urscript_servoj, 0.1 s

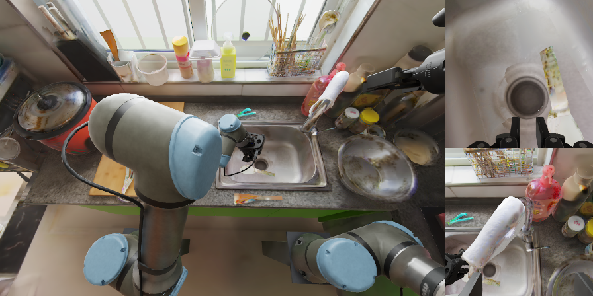R joints -73 -54 -110 -77 83 15, 376 -369 609, 52 1 -85, 0 -100 -1, 88. L joints -114 -127 -117 -16 67 -275, 426 -142 105, -3 -45 -89, -93 34 -14, 19. Camera 51 -1 941, 44 2 -90, 2 -100 -2
servoj([-1.2671, -0.9359, -1.9224, -1.3457, 1.4431, 0.2642]) # right
rq_move(0) # right
servoj([-1.9848, -2.2188, -2.0359, -0.2741, 1.1613, -4.7936]) # left
rq_move(199) # left

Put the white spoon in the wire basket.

servoj([-1.9714, -2.2310, -2.1080, -0.2680, 1.1374, -4.9108]) # left
rq_move(201) # left
